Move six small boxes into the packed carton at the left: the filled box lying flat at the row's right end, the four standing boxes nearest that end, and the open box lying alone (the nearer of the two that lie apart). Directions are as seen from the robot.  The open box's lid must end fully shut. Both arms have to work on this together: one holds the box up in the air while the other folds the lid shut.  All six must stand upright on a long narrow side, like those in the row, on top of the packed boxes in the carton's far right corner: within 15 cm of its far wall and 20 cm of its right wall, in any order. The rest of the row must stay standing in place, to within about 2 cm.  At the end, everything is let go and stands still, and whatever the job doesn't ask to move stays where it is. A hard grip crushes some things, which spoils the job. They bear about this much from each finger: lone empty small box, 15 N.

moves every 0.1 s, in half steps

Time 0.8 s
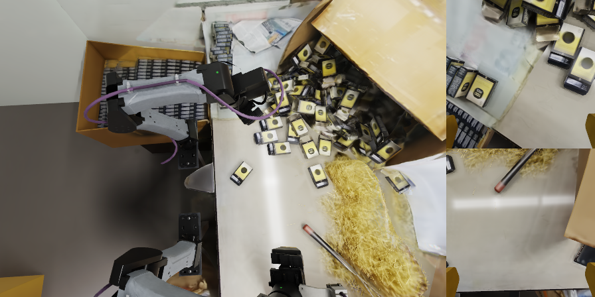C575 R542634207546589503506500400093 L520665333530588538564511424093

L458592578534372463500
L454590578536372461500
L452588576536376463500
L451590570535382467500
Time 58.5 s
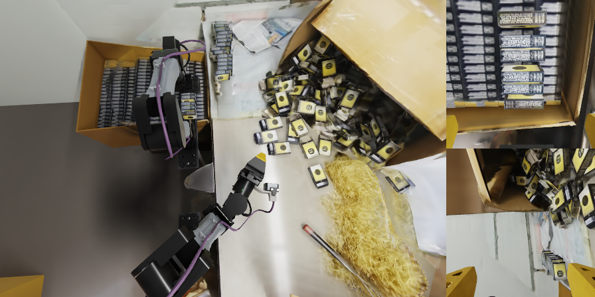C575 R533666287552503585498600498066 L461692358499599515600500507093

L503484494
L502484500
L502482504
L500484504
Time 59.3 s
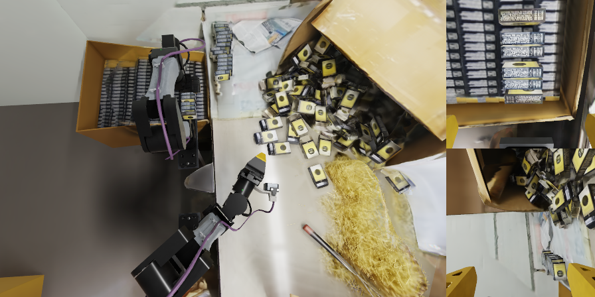C575 R533666287552503585498600498066 L461690358499599515600500507093

hold
hold
hold
hold
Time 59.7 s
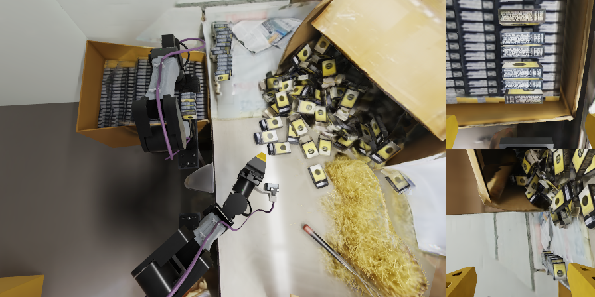C575 R533666287552503585498600498066 L461690358499599515600500507093

hold
hold
hold
hold
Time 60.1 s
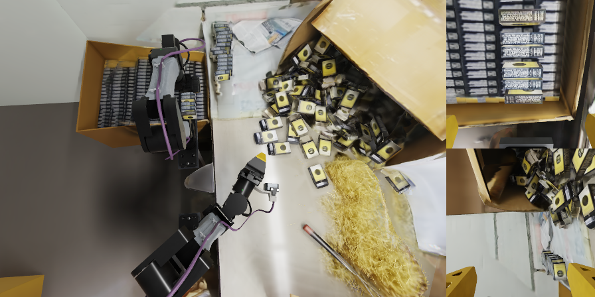C575 R533666287552503585498600498066 L461690358499599515600500507093

hold
hold
hold
hold
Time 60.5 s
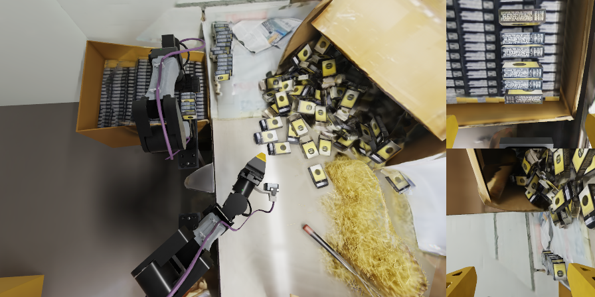C575 R533666287552503585498600498066 L461690358499599515600500507093

done
